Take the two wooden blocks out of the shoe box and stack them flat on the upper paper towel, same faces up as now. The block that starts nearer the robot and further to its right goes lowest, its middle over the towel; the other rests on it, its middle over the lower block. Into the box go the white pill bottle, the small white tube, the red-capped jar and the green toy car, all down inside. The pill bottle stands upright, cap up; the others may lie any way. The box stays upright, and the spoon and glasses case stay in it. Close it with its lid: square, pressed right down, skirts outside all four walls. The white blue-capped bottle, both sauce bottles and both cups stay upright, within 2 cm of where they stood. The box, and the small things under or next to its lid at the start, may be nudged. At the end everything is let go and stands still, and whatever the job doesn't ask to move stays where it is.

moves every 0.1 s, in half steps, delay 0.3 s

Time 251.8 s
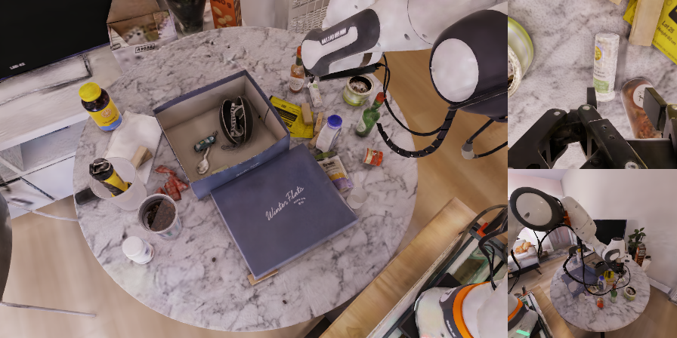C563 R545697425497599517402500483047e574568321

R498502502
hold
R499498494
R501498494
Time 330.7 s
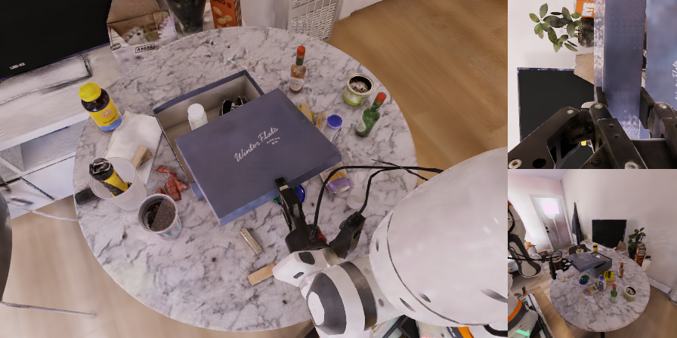C563 R508667326470517594511598486031e559540264

R432530573502502500490
R444528561
R443530565
R439534566
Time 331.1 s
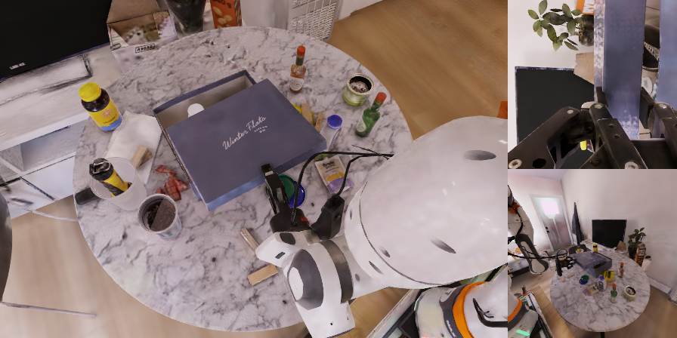C563 R501668334470516594512598487031e556543269

R434534573502502500490
R442532563
R449528558
R454524551
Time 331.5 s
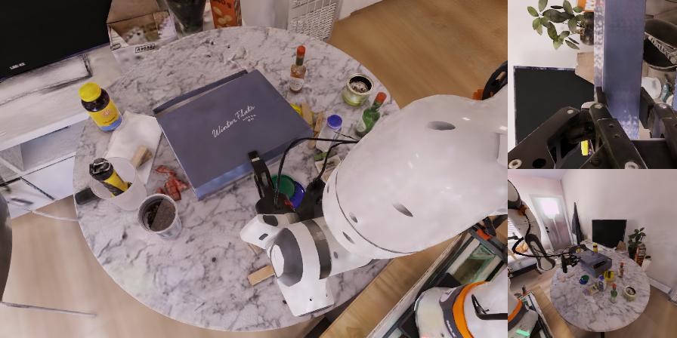C563 R494670343471516594512598487031e552546273

R459518546
R463516541
R468516534502502500490
R471516530
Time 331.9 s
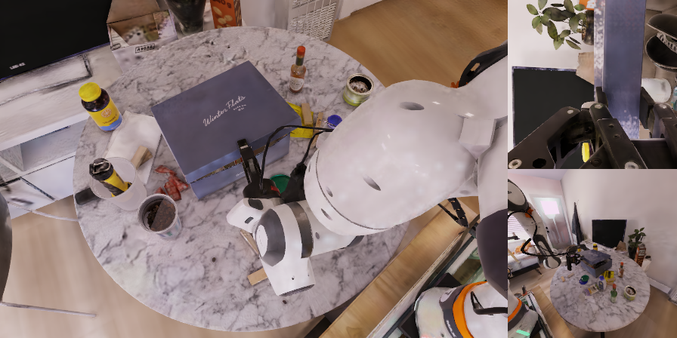C563 R488670352471515595512599488031e549549276

R474518523
R476520523
R478520522
R478520522
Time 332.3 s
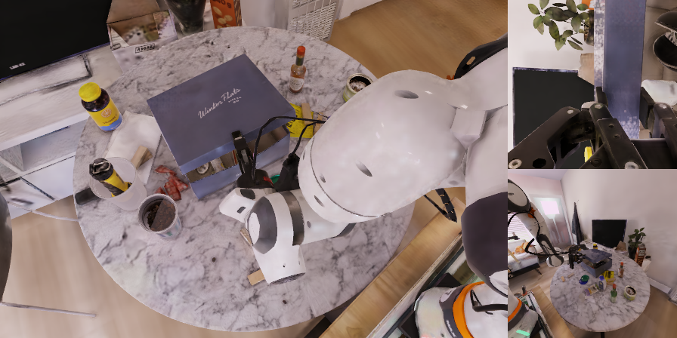C563 R485670356472514595513599489031e549550278

R481520518
R482520511
R485520507
R487520504
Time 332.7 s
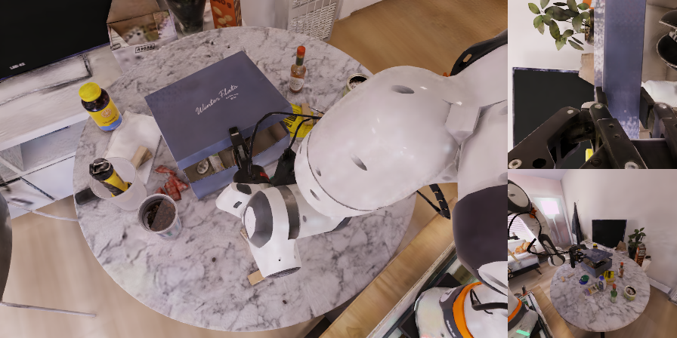C563 R483669359472514595513599489031e548550279

R489520504
R489520504
R489520504
R492516503
R494508501
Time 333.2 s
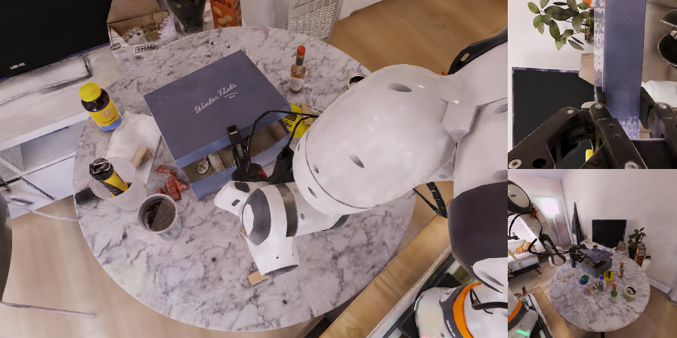C563 R482670360472514595513599489031e548551279

hold
R499496496
R501494496
R501494496
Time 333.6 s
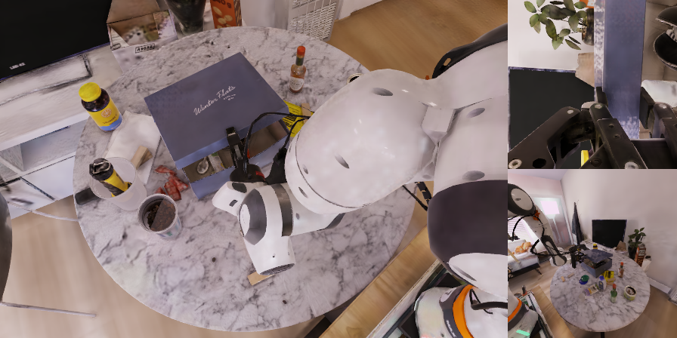C563 R481672361472515595514598489031e546553280

R504494497
R504494497
R506496499
R506496499
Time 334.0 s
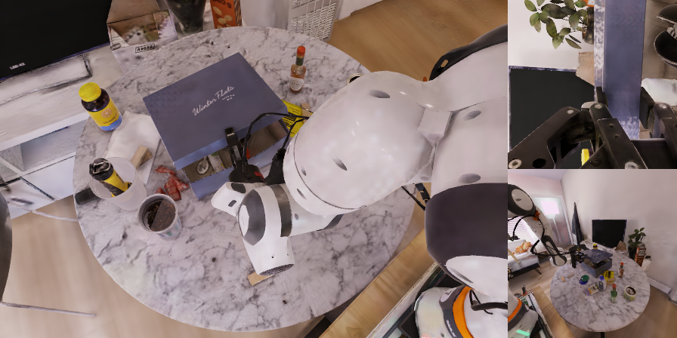C563 R481672360472515595513598489031e545553280

R506496499
R504496497
R504496497
R504496497
R504494497
R502494498
R502496498
hold
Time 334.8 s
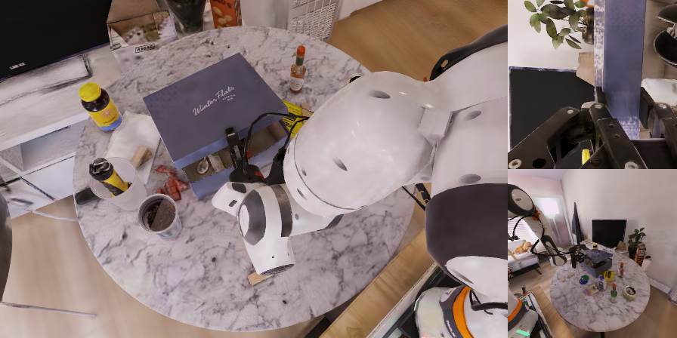C563 R481673360472515595513599488031e545553280

hold
hold
hold
hold
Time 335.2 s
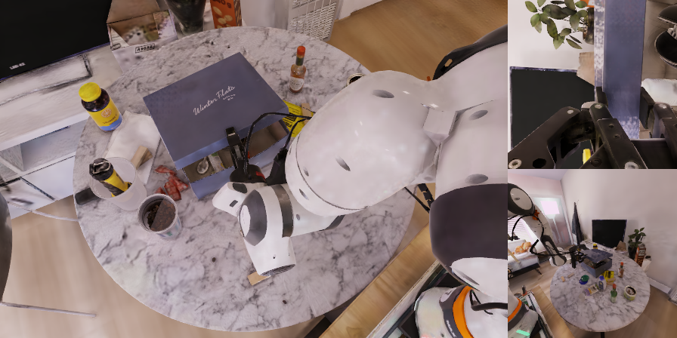C563 R481672360472514595512599489031e546553280

R498516502
R496532503
R503540504
R509548504
R512542508
R512534512
R508532513500500502490
R504534513499500504490
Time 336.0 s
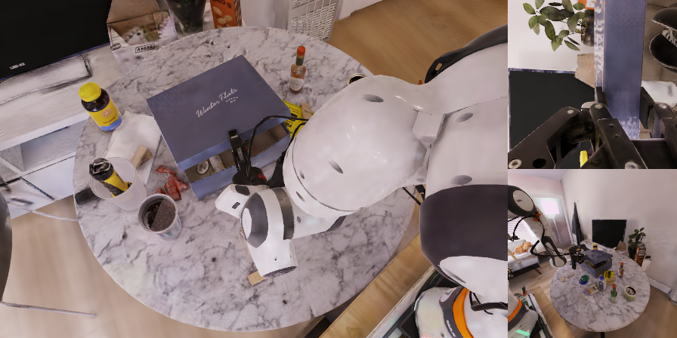C563 R483675360473515595512599489031e544554280

R501540508497500507490
R499542506495500507490
R497538507
R496532503
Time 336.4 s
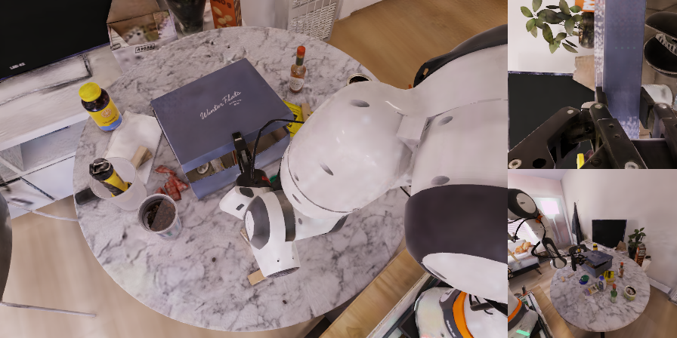C563 R485678360473514595511599488031e543556281

R496526501
R497524496
R497524492
R498526488
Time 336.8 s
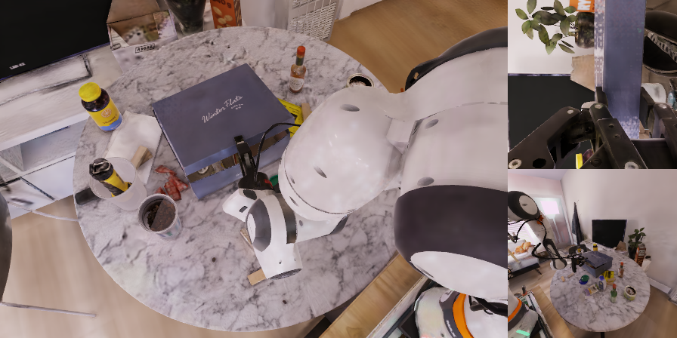C563 R486681360473515595508599487031e541558282

R500524490
R501522492
R499520494
R499518494
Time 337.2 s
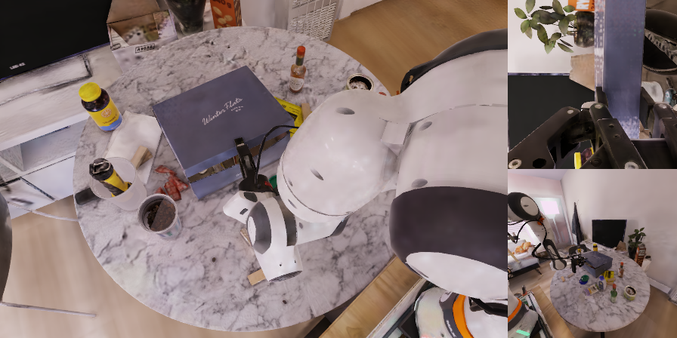C563 R486682359472515595508599487031e541558282

R499518494
R499518494
R499516496
R498512498
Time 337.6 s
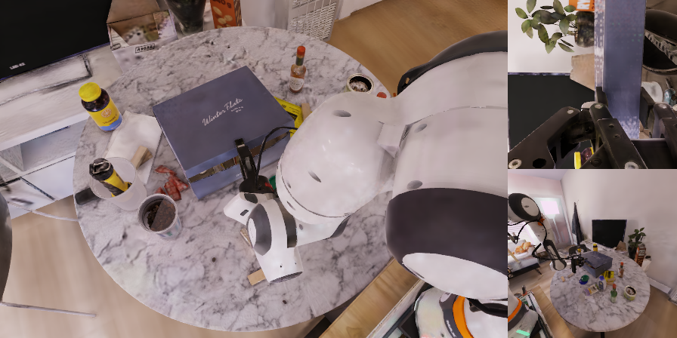C563 R486682358472515595508599487031e540559282

R498508500
R500506502
hold
hold
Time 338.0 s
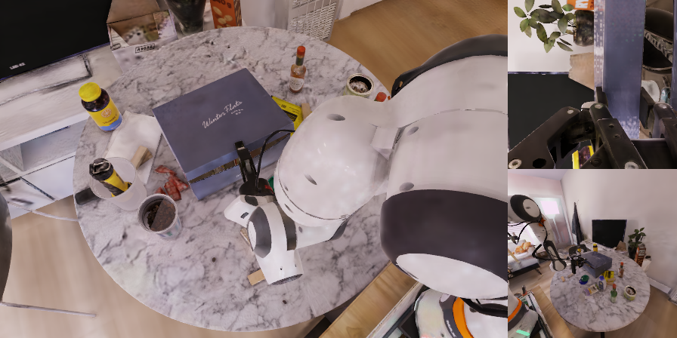C563 R486684358472515595508599487031e539560282

hold
hold
hold
R501496504500500500514
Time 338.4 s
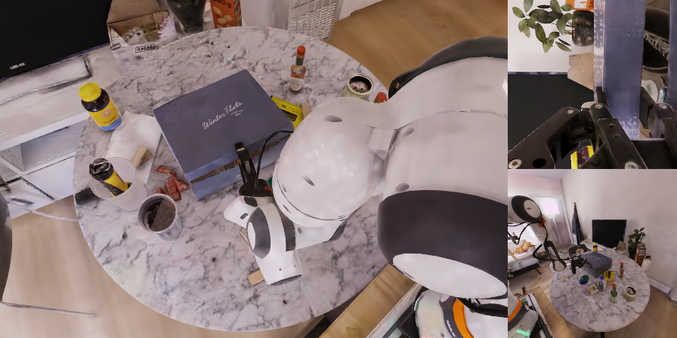C563 R486685357472515595508599487031e539560282

R503496504500500500506
R505494495498500500509
R510492486
R508502486498498500505
R506510487
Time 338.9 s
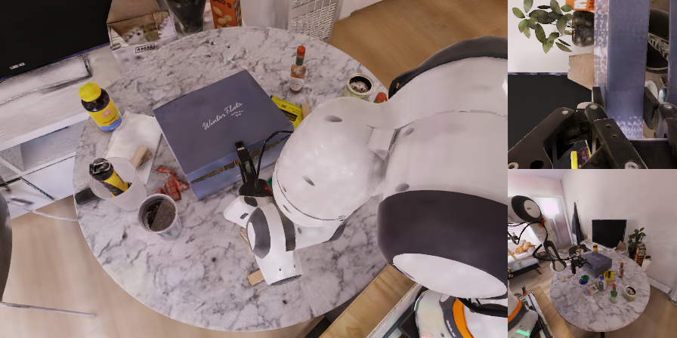C563 R486685357472515595508599487037e539560282

R508524488498498498500
R508538488495498497500
R506534491
R506546491484498493500
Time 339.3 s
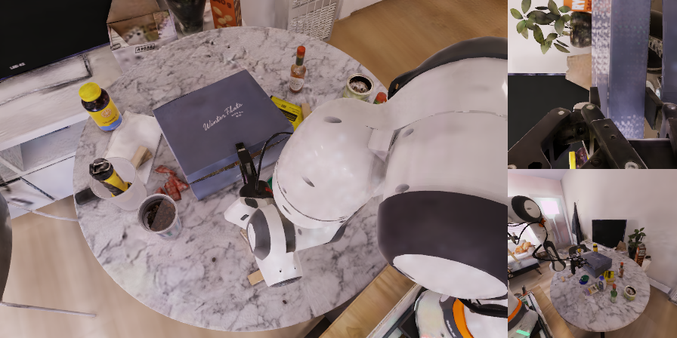C563 R486686357473516595508599486042e539560282

R508556488477498488500
R508564488471498485500
R508566488471498485500
R508572488471498483500
R508578486469498483500
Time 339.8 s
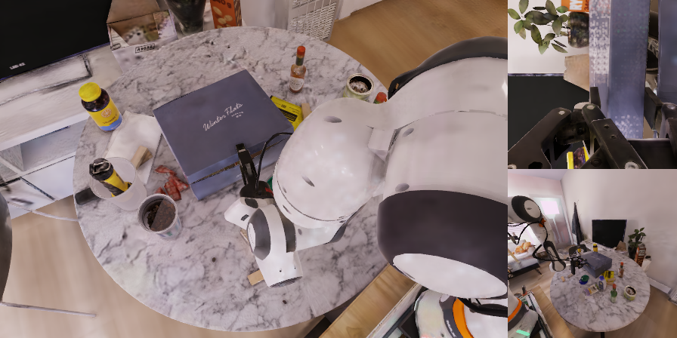C563 R487686356473518595509598484042e539560282

R508584488468498481500
R508590488466498480500
R508594486466496482500
R510594486471496483500
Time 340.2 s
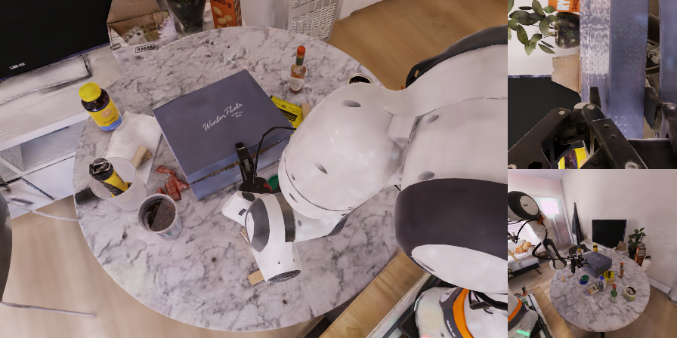C563 R486686357474525593512597477042e542557283

R510594486475496486500
R509594484479496487500
R509594484479496487500
R509594484479496487500
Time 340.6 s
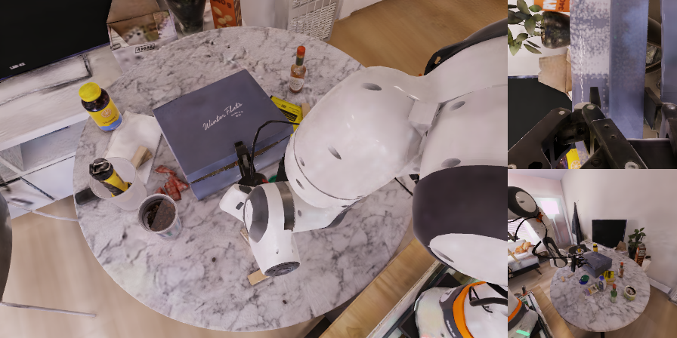C563 R486686357475532591515594471042e545555283

R509594484479496487500
R509594484482496489500
R509594484482496489500
R509594484482496489500
R517578483479496487517
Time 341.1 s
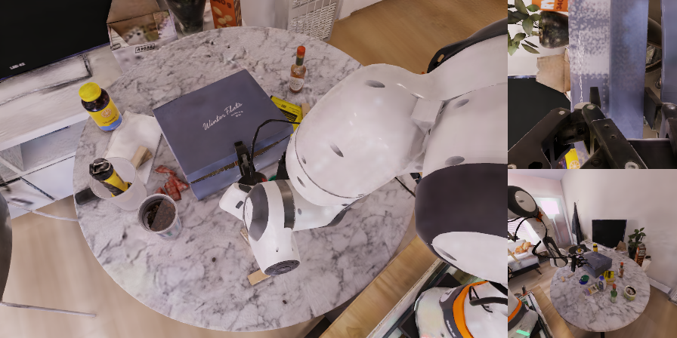C563 R486687357475533591516594470042e545555283

R523564482479496487517
R541542458473496485531
R563528432468496481521
R568488404466496480529
R558418404476498482523
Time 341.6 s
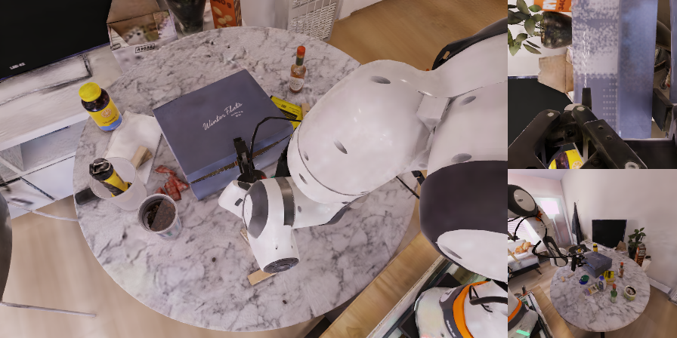C563 R486685358475534591516594469057e547553283

R536404429486496488513
R524416455495496493500
R524448477499496496500
R522478488
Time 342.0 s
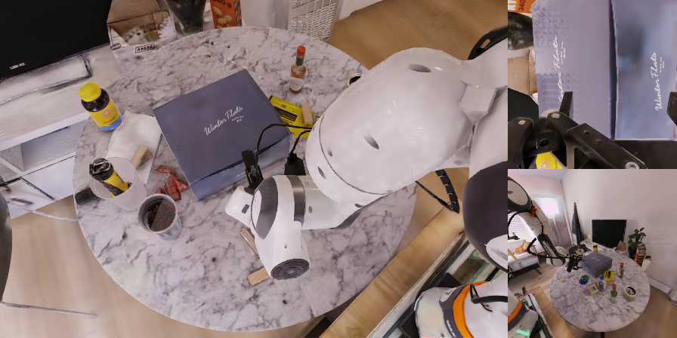C563 R492690348479550584523586455085e551549281

R517492493
R513494496
R509492496
R506490499
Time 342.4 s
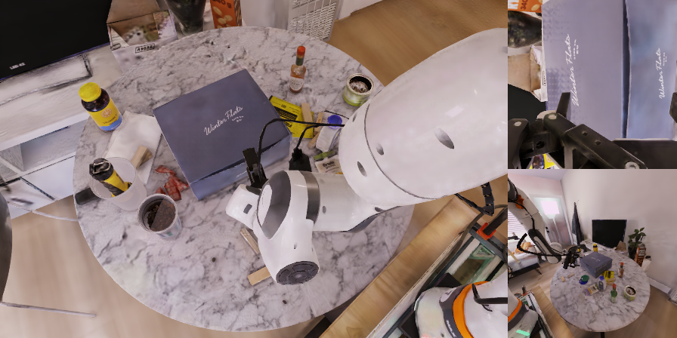C563 R493680343479552583524585452088e560542276

R502490500
R500492502
R500496502
hold
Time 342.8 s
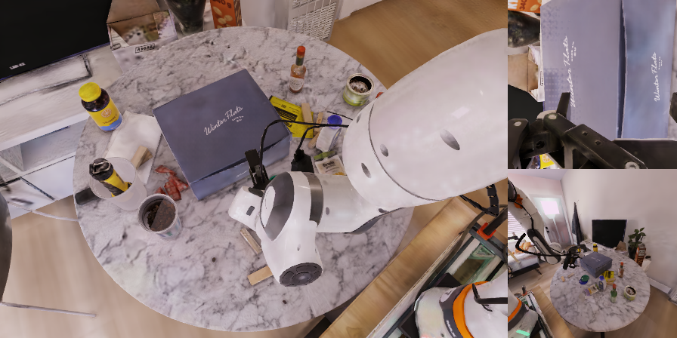C563 R495680343479553583526584453088e560541276

hold
R500504502
hold
hold
